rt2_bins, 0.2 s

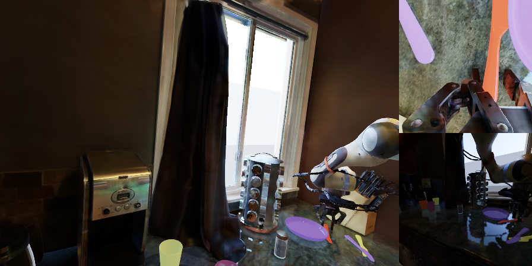R 508 -482 17, 0 0 -100, 85 52 0, 36. Camera 52 587 523, 86 -51 -9, -50 -86 8

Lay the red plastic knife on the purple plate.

0 128 128 128 128 128 128 151
